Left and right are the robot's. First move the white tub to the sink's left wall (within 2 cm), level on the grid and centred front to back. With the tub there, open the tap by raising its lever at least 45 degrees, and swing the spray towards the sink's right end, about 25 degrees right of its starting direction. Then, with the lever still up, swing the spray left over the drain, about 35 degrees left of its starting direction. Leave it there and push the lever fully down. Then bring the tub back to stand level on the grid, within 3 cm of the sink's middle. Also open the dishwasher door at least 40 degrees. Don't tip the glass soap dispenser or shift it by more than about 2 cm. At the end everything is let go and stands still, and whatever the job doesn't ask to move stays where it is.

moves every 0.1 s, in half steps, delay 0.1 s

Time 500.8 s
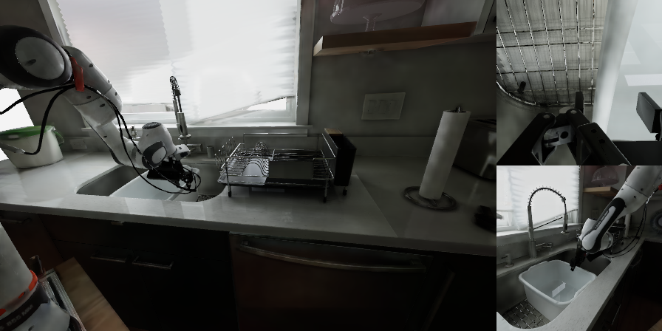C523 R416616468507594533403499524057e385483364

R501504509499500497460
R499498506499500497460
R498496504499500497464
R497498501499500497474
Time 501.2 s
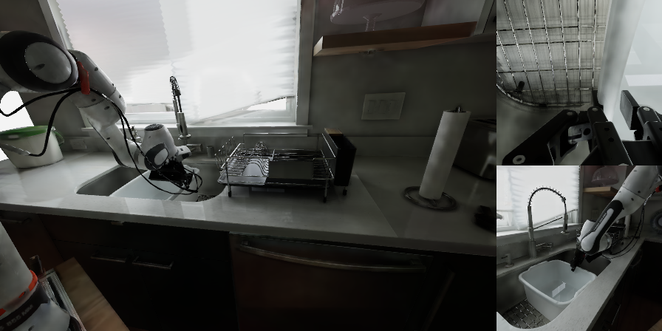C523 R416617470507594534403499523022e386484366

R503500499499502497482
R503500499499502497481
R503500499498502499481
hold
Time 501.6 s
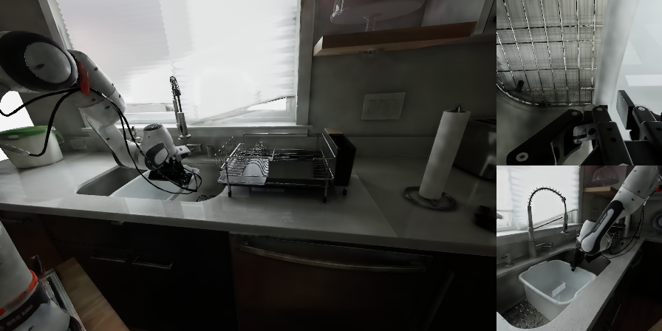C523 R416617470508594533403500523019e386484366

hold
hold
hold
R482498501
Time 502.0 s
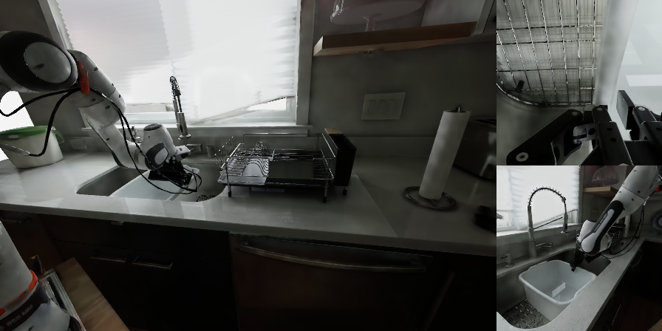C523 R416617470508594533403500523019e386484366

R462496503
R443494506500498500490
R423494507
R407496510
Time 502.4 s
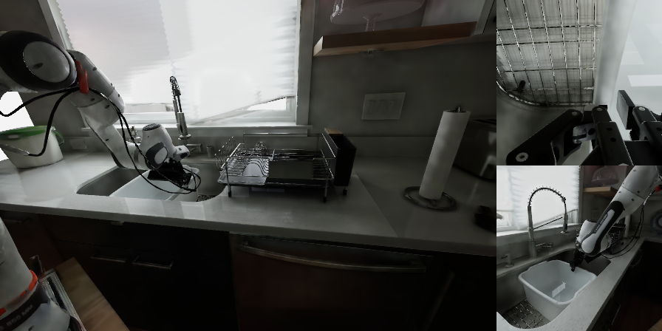C523 R415617470509594533403501524019e384484367

R395500512501494503490
R389504511501494503490
R389506509501494503490
R394504505501494503490
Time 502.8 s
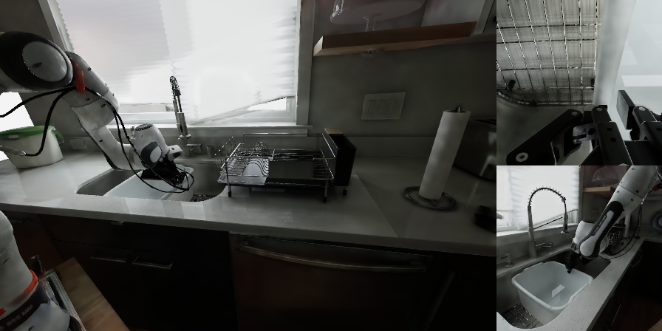C523 R406617473509594533403501523019e381484368

R398504500498494504490
R390500499499494502490e460490496
R372498500498492504490
R367502500500492504490
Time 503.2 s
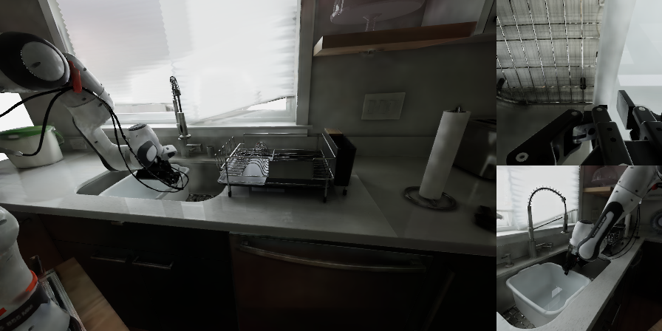C523 R400617475510594533403502523019e377484369

R366496497498490504490e453490493
R352500500498490504490
R355498499498490506490
R386498493498492504490
